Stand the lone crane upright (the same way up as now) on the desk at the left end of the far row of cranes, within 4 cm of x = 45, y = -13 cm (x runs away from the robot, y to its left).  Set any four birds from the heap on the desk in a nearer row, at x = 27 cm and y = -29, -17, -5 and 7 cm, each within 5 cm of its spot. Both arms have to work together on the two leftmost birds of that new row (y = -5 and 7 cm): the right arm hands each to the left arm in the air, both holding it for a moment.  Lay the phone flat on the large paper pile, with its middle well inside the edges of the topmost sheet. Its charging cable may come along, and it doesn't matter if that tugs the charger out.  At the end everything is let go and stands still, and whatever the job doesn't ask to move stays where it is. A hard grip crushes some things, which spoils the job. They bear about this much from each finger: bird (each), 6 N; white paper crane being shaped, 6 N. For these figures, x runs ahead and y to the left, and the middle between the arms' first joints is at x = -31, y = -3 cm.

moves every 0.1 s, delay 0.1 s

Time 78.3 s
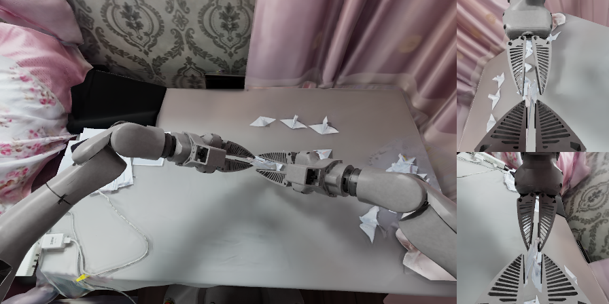C561 R513650327432558545515451586043e599601207 L508651330577562515477549416014e391581251

hold
R505495498
R511491496
R515487490499500501500
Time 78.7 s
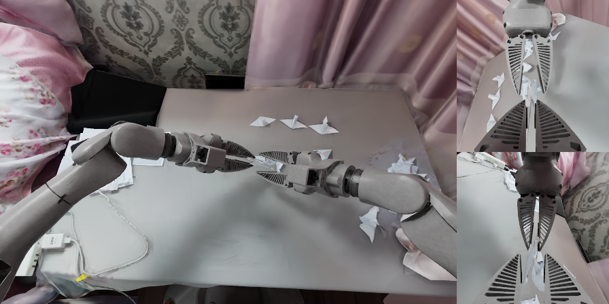C561 R514649327432558546515450585044e600600206 L508651330577562515477549416014e391581251

R518486487498500502500
R520487485495502504505 L496500502497496500500
R522489485493503506505 L493500503495492500500
R524491485490504509518 L490503504492487499500
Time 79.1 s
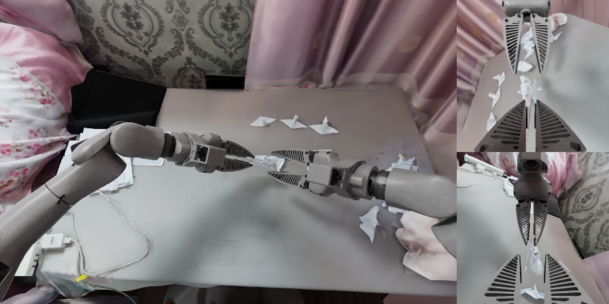C561 R522641323430556545519454587047e605595202 L507651330576563516480547414014e390581250

R526492486488505511516 L488507505490485498500
R527494487487506511527 L487512504490484498500
R528495488488506511521 L488515503490484499500
R529496489488506511518 L490517501489484499500
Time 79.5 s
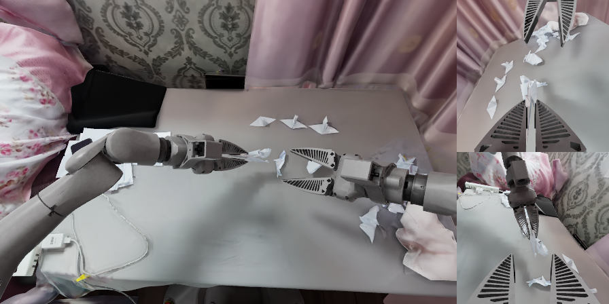C561 R532636318425550542532472590076e608592197 L503653333574563524500536407014e388582246

R529496489487506511510 L491517502489484498500
R528496491488506511506e498503494 L493518501490484498500
R527498492489505510500e498503495 L495518500490484498500
R515500495493503506500 L498512498493491499500
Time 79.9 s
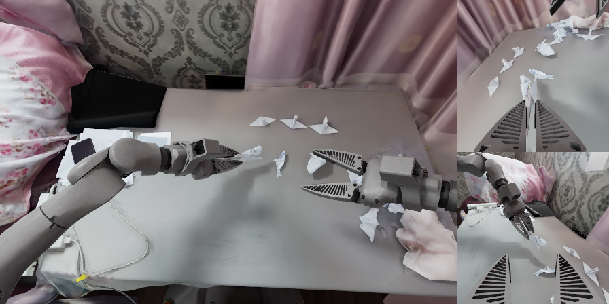C561 R544633314419543540542495591089e608592194 L499660335568566533526521406014e388587243

R510499499496503503500 L499512498493491499500
R509497498496502503500 L497514501491486498500e509517493
R506500497497501502500 L498517499490485498500e512520492
R503500500 L502518495491488498500
